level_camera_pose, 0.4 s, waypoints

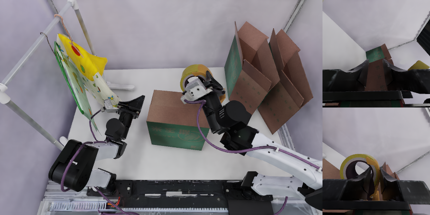R 120 508 438, -27 -23 93, 76 -65 6, 25. L -128 728 500, 26 -17 95, 27 -93 -24, 42. Camera 953, -4 85 53, 100 5 0
R530627359473477593576435506025 L468682375526483595527407476042

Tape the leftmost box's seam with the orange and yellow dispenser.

R558641355484494599584447510000 L468688370547499588569438462026
